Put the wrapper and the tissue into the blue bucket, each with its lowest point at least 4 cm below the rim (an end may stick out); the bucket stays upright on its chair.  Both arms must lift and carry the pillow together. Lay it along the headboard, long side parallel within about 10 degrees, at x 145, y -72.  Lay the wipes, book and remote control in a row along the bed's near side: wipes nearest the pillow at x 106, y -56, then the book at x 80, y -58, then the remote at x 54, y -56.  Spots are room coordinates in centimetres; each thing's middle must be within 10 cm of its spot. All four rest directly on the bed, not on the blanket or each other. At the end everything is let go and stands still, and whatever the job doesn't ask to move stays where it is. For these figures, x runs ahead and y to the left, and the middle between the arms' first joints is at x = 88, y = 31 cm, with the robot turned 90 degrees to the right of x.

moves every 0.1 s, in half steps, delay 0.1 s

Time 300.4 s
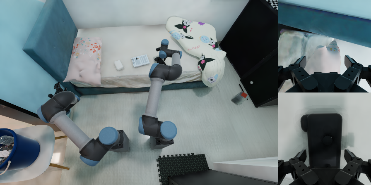C562 R560802513500600500591500543085 L293786423486526596471407521085

R500378500
R500380500
R500424500
R500464500
hold
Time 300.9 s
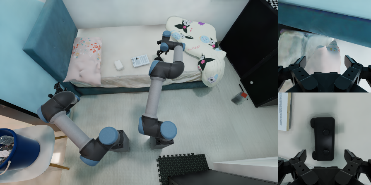C562 R560779513500600500591500543085 L293786423486526596471407521085

hold
hold
hold
hold
hold
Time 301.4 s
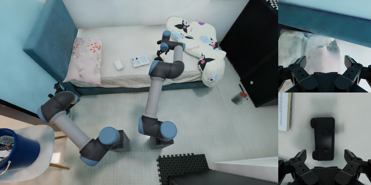C562 R560779513500600500591500543085 L293786423486526596471407521085

hold
hold
hold
hold
hold
